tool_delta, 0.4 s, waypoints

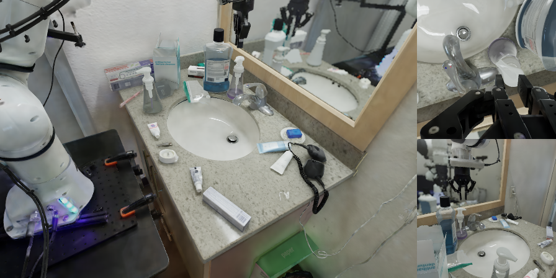R 123 326 860, 0 100 0, -16 0 99, 23. Camera 570, 2 69 72, 100 -3 0

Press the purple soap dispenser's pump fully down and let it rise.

R540459484499500500559
